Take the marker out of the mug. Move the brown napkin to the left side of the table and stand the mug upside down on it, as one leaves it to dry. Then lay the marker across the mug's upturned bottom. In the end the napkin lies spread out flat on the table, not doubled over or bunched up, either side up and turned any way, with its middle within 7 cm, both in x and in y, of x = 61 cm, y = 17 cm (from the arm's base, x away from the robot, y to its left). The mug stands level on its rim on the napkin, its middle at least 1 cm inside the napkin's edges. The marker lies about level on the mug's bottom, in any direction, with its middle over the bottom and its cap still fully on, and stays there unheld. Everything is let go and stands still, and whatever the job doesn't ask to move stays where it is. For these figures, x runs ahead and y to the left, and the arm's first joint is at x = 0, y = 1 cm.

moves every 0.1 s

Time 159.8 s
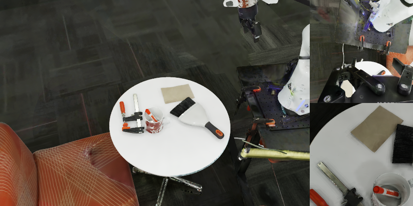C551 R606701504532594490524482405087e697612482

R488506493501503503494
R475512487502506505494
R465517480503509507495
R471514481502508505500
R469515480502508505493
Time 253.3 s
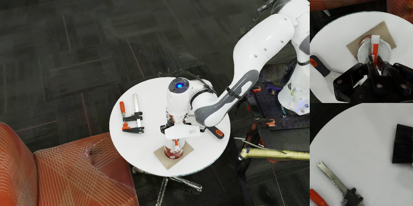C551 R522769418501600502401502490016e616636441

R498501495
R499500497
hold
hold
hold
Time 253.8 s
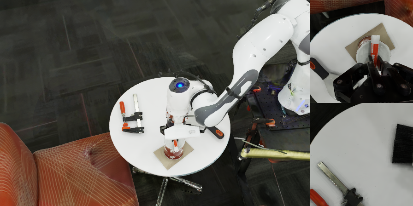C551 R521769417500600500400500491016e616636442

hold
hold
hold
hold
R501499500500500500523
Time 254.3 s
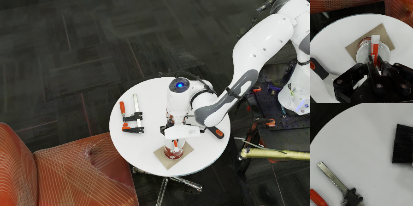C551 R521769417500600500401500490016e616636442

R501499500500500500524
R501499500500500500524
R501499500500500500516
R501499500500500500507
hold
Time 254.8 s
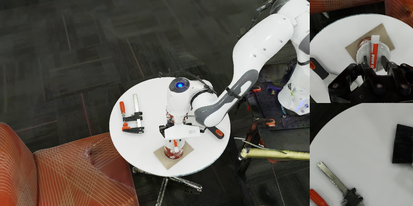C551 R521769417500600500401500490040e616636442

hold
hold
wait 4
R500485500500500500512
R500469500500500500512
R500452500500500500526
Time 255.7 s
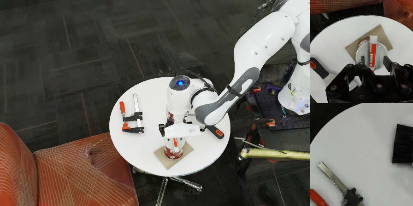C551 R520765416499600499401499490051e617634443

R503440502501500499517
R504432504502500498536
R505430507503500498528
R504450508504501498519
R503471508504501499510
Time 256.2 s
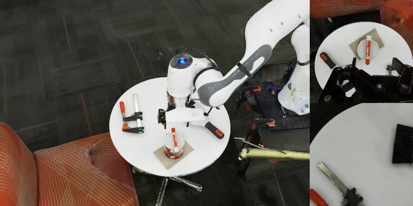C551 R521742415500600495401499488087e625625448

R501491507505502499500
R501502507506502499500
R501505508506502499500
R500504508506502499500
R498503506504502499500
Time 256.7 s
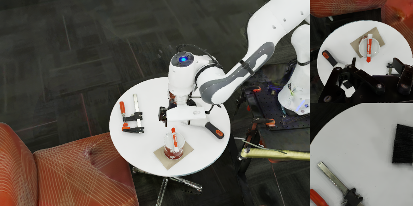C551 R522741417500600498401500489087e626624449

R497502503503502499500
R496501501
R495499500
R496499499
R497499499
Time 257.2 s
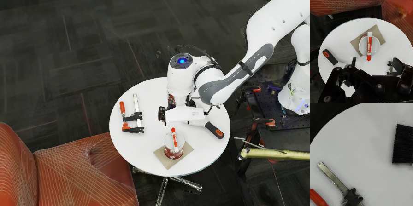C551 R521741417501600500400501490087e625624448

hold
hold
hold
hold
hold
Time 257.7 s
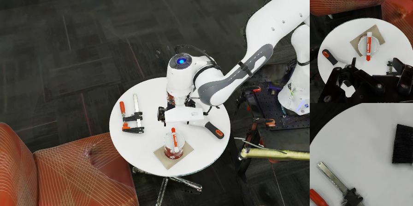C551 R521741417501600500400501490087e625625448

hold
hold
hold
hold
hold
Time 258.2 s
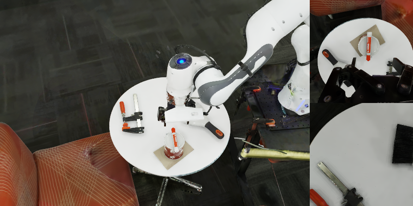C551 R521741417501600500400501490087e625625448

hold
hold
hold
hold
hold
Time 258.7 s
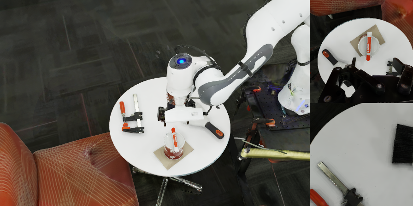C551 R521741417501600500400501490087e625625448

done
